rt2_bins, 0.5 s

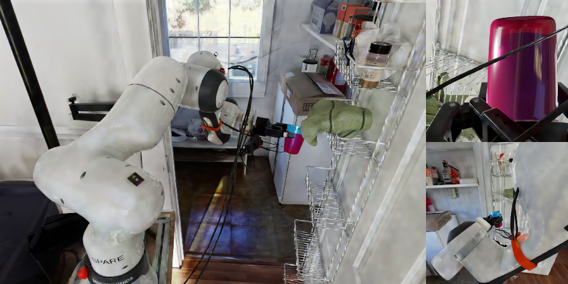R 555 468 164, 83 -55 7, 55 80 -25, 77. Camera 179 -369 669, 6 84 -54, 100 -7 1

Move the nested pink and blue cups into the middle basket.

0 127 136 220 150 100 117 149
